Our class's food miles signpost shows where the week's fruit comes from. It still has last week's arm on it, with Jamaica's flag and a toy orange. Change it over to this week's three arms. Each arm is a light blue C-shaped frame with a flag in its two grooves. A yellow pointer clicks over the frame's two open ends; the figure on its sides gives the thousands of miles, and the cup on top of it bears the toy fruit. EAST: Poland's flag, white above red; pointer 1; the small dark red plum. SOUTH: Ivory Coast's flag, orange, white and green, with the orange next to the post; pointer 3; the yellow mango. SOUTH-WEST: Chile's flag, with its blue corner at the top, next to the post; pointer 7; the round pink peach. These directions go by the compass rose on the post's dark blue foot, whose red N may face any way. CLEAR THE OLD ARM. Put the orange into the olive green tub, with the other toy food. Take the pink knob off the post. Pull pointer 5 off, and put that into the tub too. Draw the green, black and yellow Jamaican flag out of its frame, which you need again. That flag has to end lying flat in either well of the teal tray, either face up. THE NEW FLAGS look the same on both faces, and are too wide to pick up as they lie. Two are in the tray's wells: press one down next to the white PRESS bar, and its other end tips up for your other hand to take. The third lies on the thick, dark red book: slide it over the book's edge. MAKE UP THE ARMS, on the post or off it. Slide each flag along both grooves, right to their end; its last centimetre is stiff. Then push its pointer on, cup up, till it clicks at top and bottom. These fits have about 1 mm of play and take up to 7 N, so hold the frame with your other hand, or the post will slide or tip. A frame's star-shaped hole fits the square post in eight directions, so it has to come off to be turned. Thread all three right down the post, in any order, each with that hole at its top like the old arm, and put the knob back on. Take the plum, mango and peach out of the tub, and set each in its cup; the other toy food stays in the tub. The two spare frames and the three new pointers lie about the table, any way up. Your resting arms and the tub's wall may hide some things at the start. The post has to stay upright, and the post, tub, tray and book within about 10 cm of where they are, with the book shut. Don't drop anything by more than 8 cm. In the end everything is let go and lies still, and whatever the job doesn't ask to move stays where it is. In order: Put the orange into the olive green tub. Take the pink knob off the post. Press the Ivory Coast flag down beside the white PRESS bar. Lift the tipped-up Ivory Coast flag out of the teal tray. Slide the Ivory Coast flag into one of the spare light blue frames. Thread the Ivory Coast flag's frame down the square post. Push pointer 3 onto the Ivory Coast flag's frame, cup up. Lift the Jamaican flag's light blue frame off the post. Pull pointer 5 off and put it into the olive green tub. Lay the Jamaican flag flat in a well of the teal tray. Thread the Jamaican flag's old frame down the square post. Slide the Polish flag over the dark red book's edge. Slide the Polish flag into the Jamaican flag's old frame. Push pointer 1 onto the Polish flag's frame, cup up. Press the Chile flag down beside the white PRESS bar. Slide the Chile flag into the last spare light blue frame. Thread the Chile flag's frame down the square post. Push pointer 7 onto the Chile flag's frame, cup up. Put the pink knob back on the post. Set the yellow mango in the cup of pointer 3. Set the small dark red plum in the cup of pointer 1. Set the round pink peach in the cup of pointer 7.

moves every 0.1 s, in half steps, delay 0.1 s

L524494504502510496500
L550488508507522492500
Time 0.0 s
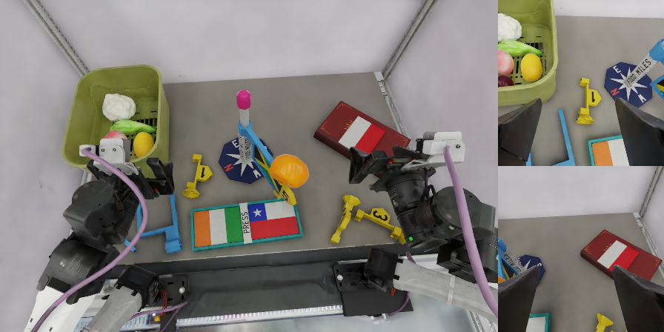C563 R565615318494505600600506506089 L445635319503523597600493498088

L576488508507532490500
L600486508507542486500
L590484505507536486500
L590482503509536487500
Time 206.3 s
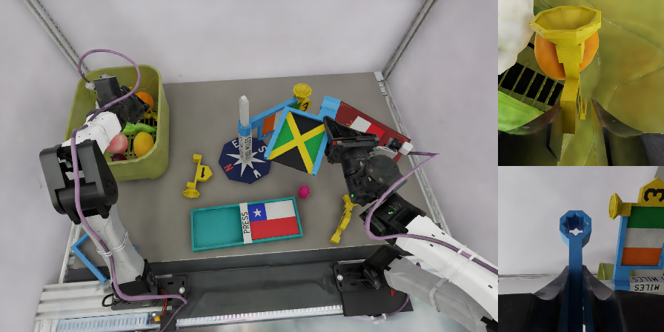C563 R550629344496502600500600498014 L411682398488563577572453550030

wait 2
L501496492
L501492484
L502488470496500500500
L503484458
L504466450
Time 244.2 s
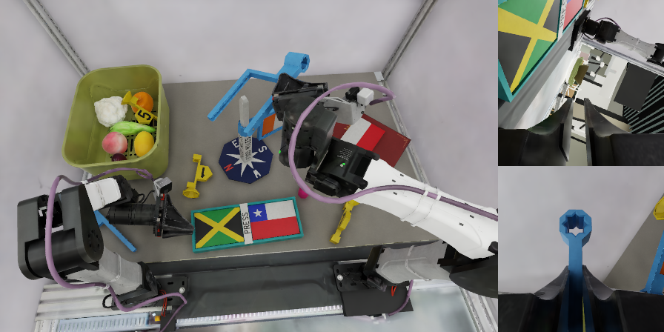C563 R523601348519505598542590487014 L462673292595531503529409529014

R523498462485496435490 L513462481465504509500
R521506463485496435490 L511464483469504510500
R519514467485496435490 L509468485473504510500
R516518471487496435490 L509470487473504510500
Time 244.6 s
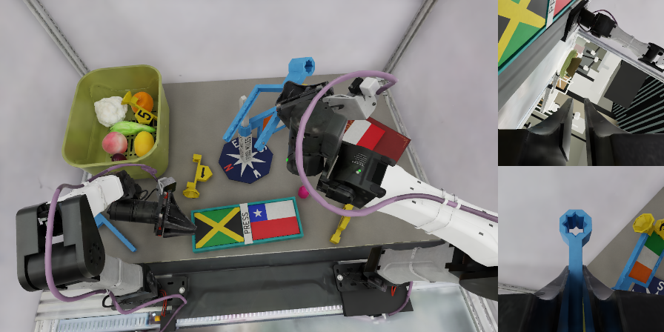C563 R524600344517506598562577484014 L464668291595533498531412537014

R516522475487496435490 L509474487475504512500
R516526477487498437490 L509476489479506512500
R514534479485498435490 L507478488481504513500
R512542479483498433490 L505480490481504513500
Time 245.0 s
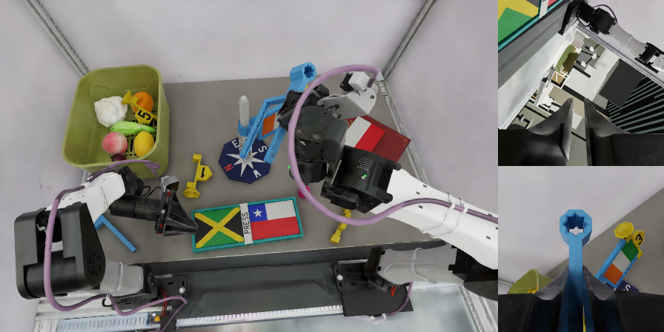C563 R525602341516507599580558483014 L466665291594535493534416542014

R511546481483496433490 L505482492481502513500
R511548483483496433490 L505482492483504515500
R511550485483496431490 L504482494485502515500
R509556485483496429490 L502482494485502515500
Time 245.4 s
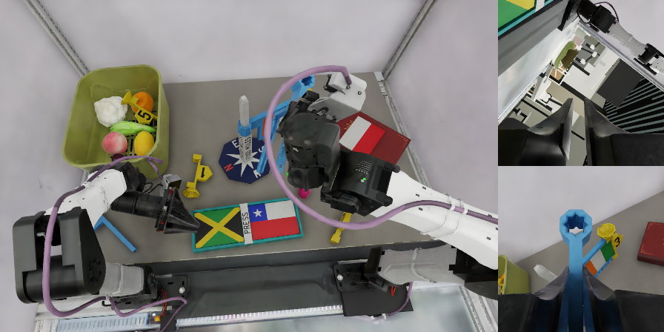C563 R526606338514510598593532483014 L468661291592538489538420546014

R509558485483496429490 L502484494487502515500
R507560484483496429490 L502486496487502515500
R507558486483496429490 L502486496487500515500
R509558487483498429490 L502486496487500515500
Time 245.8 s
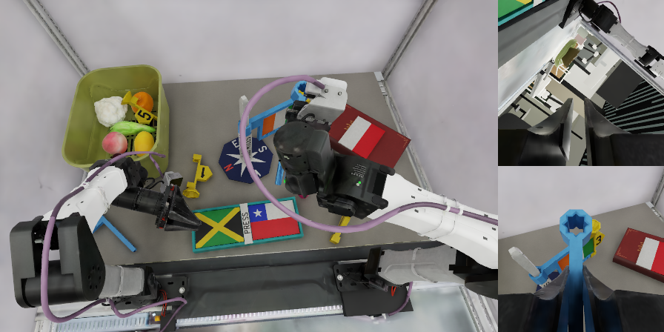C563 R527611337513512598599509485014 L469659292591541487541422547014

R509548491488500441490 L500490496489500513500
R509544491488500445490 L500492496491500511500
R511538491490500449490 L500494496491500511500
R509536491490500451490 L500492496491500511500
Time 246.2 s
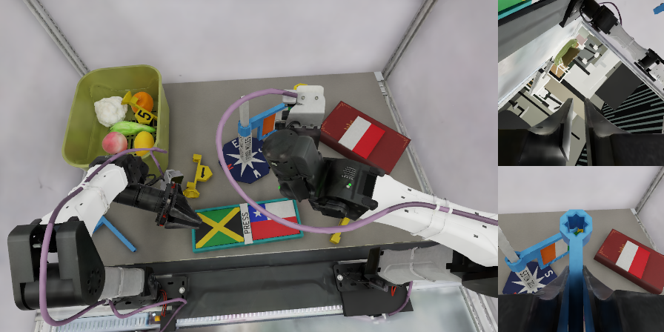C563 R527617336514515598598485489014 L470658292589543486544425550014

R509530493493500459490 L498494496493500512500
R509530493493500459490 L498494496495498512500
R509530493493500457490 L498494496495498512500
R509530491493500455490 L500492498495498512500
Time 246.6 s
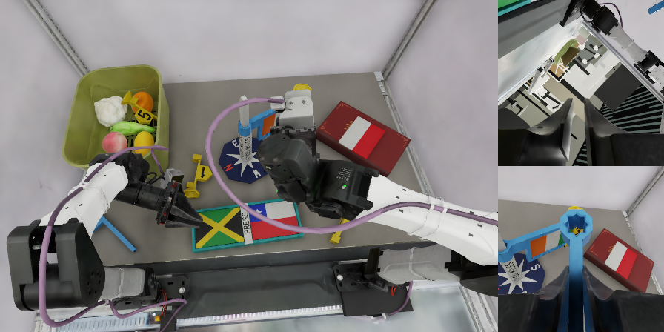C563 R527619335514516598596472491014 L470656293588545485545427551014

R509530491493500455490 L500494500495500512500
R509526493495502464490 L498496498495500510500
R508520495496502472490 L496500496495500508500
R506514496500504478490 L494502496495498508500
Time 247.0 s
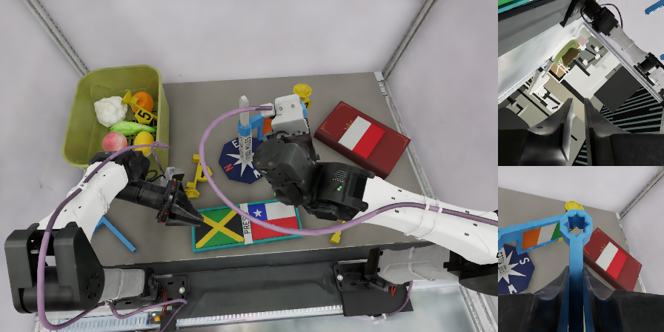C563 R527621334513517598592462494014 L471655293588546485547428551014

R506512496500504480490 L496502496495498508500
R504512496499504482490 L496502496495498508500
R504510496501504484490 L496500496498500506500
R504510498501504486490 L496500496
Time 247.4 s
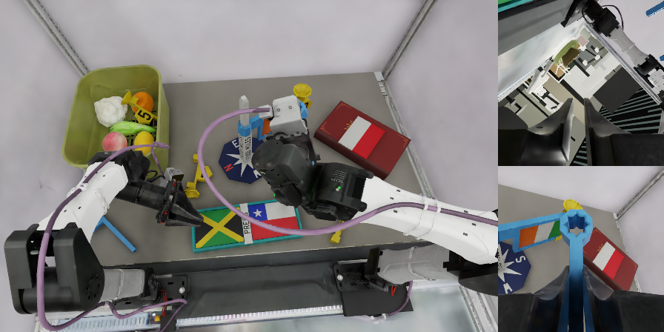C563 R527622334514517597591458494014 L470656293587547485548429552014

R504506498501504490490
hold
hold
hold
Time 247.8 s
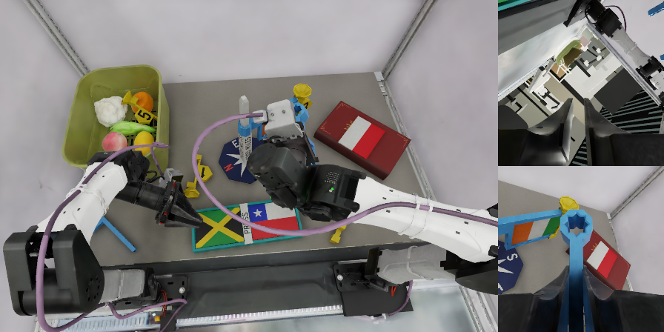C563 R528624334517516597588453493014 L470656292586548484549430552014

R500496500
R500496500
R500496500
R498496500
R498496500
R498496500
R498496500
R502504498497496488490 L502494504500498502500
R504514494492494473490 L504490506500498504500
R507524492489492457490 L505488510498498506500
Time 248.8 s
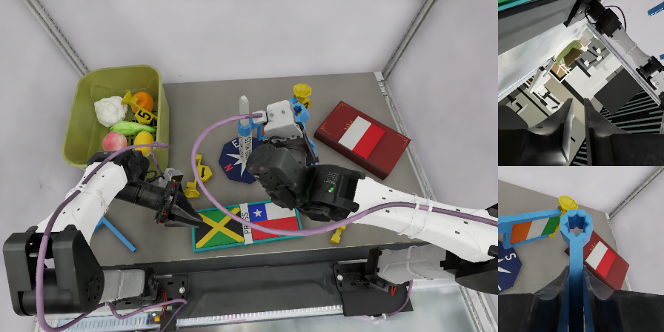C563 R528624334517516597587452493014 L470655293586549484549430552014

R511534491486490447490 L507488511497498508500
R511540491484490441490 L507490509495498510500
R515546489483490435490 L510490507495498510500
R515546489481490432490 L508490507495498510500
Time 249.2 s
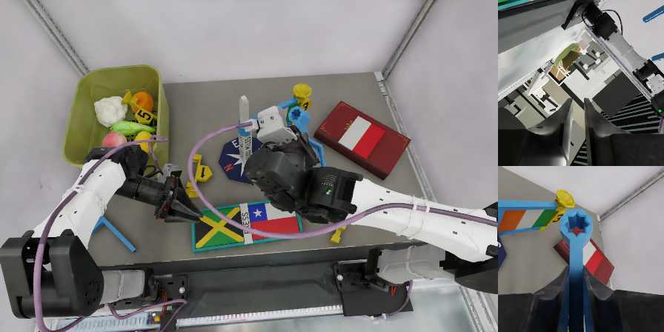C563 R529626332516518597575434499014 L471652295585551486550432554014

R515546489481490432490 L507490509495498510500
R517542489483490433490 L509490511495498512500
R517540487483488433490 L509490511495498512500
R517538487483488433490 L509490511497496512500
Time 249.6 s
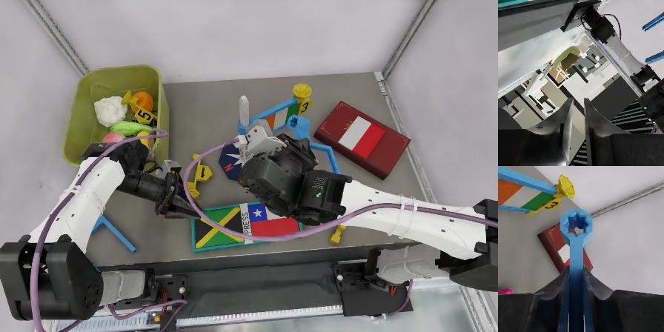C563 R530631331517520596555417508014 L472650297583555487552435555014

R515534489483488433490 L509490513497496510500
R515534491483488433490 L509490515497494510500
R513536489483486431490 L509490517497494510500
R511534489483486431490 L511490519499494510500
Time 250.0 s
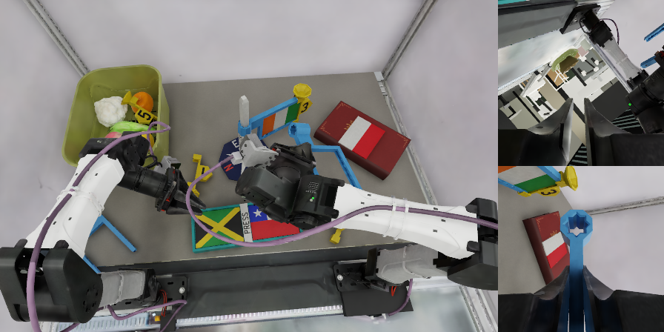C563 R530634330517522596534407515014 L473648298581557488553437557014

R509532489481484432490 L510490521499494512500
R507528488481484432490 L512488523501494512500
R505528488481484432490 L512488525501492510500
R499530488481482432490 L514488525501490510500
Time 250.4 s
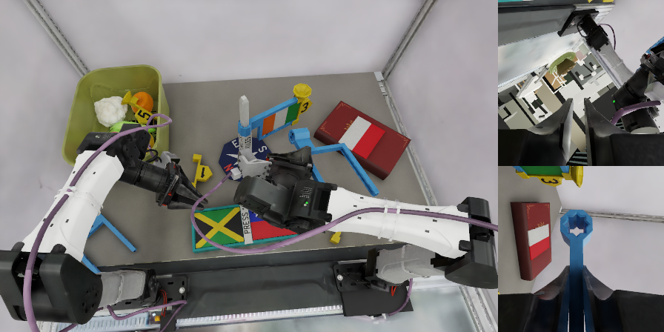C563 R530636328516524596508403523014 L474645301579560489554441560014

R495532488481480432490 L516490529501490510500
R489532487479478434490 L518486531501490510500
R485530485479476434490 L519484536501488510500
R473528482479472436490 L523484540501488510500
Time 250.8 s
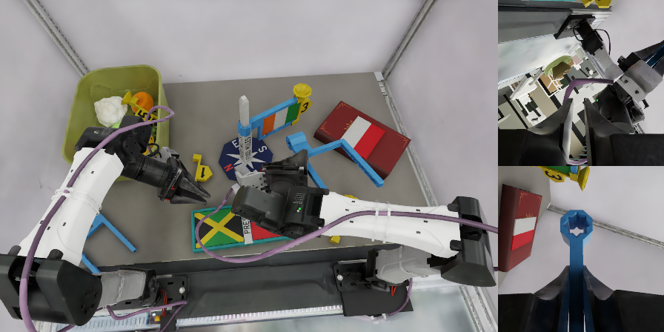C563 R528639326514526595477407529014 L476641303577564492553444564014

R465526481479468438490 L527486542499486510500
R454524476478464442490 L533486547499486510500
R444522474478462444490 L538488549495484510500
R430518469480460446490 L544490551493482510500
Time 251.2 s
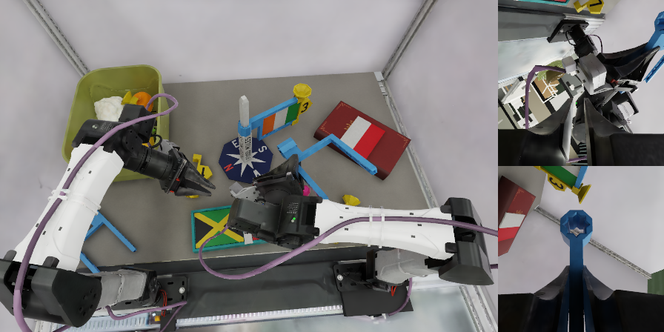C563 R523640322506531595452418530014 L480636307574567495552447568014

R420512466482458450490 L548490554493482510500
R442506476487468465490 L537496545495484508500
R452504476488470469490 L537498541498486506500
R457502479492474473490 L535502537498488506500
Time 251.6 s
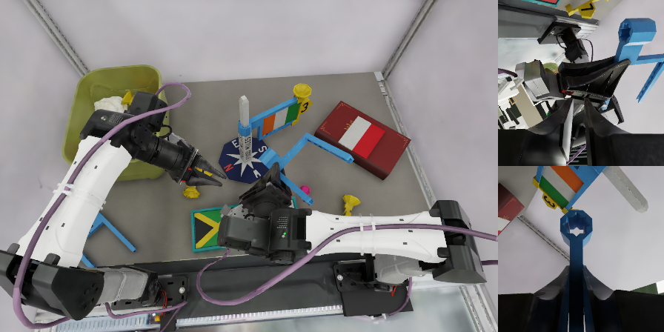C563 R513641317496536593433430524014 L485633311572569497549452573014

R452500474492474477490 L539500535500490504500
R457500479493478483490 L533502535502492502500
R463504483493482485490 L530504532502494502500
R471506486495484486490 L528504530502494502500
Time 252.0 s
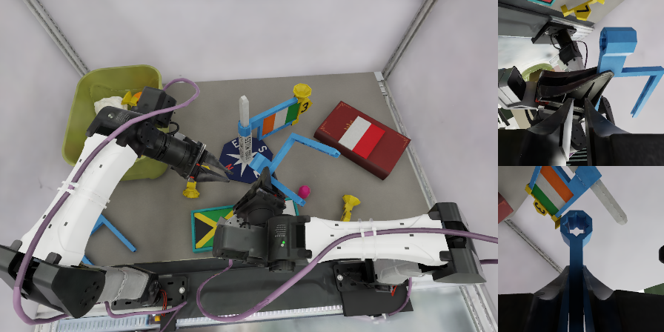C563 R508639313489538592426435518014 L489632312571570498547455576014

R471506486495486488490 L530504528
R473506486495486488490 L528504526
R475506488497488490490 L524504526504498502500
R479506488497488490490 L524504526
